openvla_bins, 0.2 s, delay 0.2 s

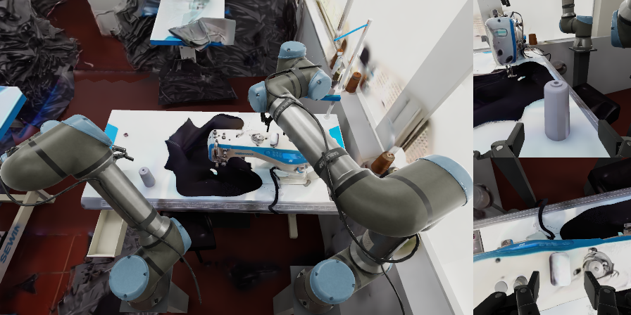R 147 -101 1010, -6 70 72, -98 -19 10, 57. L -453 48 1137, 91 39 13, -27 81 -52, 88. Camera 1083, 2 -54 -84

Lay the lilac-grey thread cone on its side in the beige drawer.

128 128 128 128 128 128 164 133 130 129 128 128 128 255
